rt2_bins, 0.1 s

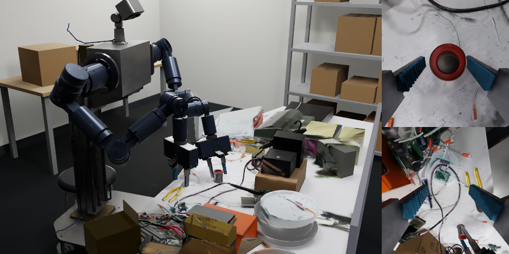R 411 -305 124, 1 1 -100, -86 51 0, 65. L 486 -30 39, 30 -24 -92, -61 -79 1, 63. Camera 950 -1678 884, -32 88 -34, 94 34 0

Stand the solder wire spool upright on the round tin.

0 128 128 128 128 128 128 78 128 128 129 128 127 128 199
